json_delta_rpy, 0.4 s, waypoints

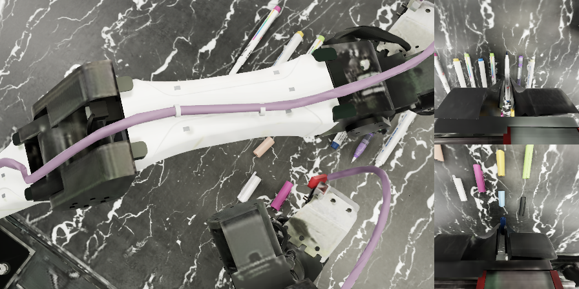R 198 -61 26, 38 0 -93, 1 -100 1, 10. L 450 -37 38, 52 -2 -85, 2 -100 3, 9. Camera 178 -4 760, 15 12 -98, 58 -82 -2

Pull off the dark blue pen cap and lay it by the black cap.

{"right": {"position": {"x": -1.2, "y": 0.9, "z": -6.5}, "rotation": {"roll": 0.3, "pitch": 0.1, "yaw": -0.5}, "grip": 0.00}, "left": {"position": {"x": -4.6, "y": 4.5, "z": -14.3}, "rotation": {"roll": 2.5, "pitch": 0.7, "yaw": -0.3}, "grip": 0.00}}
